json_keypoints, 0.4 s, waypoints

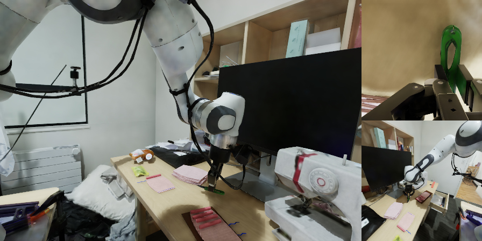R 630 -26 38, -7 14 -99, -84 -54 -2, 16. Camera 206 -477 374, 52 84 -15, 85 -52 3
{"arm": {"points": [638.1, -42.5, 156.8, 645.6, -15.8, 38.7, 615.0, -35.6, 37.9]}}

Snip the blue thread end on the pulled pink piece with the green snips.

{"arm": {"points": [646.9, -47.2, 136.8, 644.7, -26.1, 18.2, 627.5, -37.1, 18.3]}}
